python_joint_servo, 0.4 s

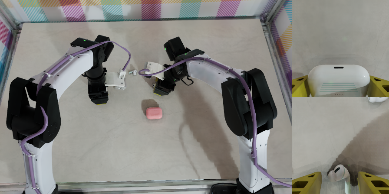R joints 24 127 91 -36 -24 -50, 416 -52 16, 10 48 -87, 98 -21 -1, 40. L joints -21 125 100 -69 0 63, 377 162 43, -6 3 -100, -99 -11 6, 60. Camera -6 2 812, 42 -1 -91, -3 -100 -1
right.servo_j([0.411, 2.221, 1.585, -0.621, -0.414, -0.872])
right.gripper.move(0.040)
left.servo_j([-0.368, 2.186, 1.747, -1.196, -0.006, 1.099])
left.gripper.move(0.060)

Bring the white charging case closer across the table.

right.servo_j([0.400, 2.185, 1.602, -0.678, -0.417, -0.884])
left.servo_j([-0.520, 2.156, 1.711, -1.133, -0.012, 1.057])
left.gripper.move(0.053)
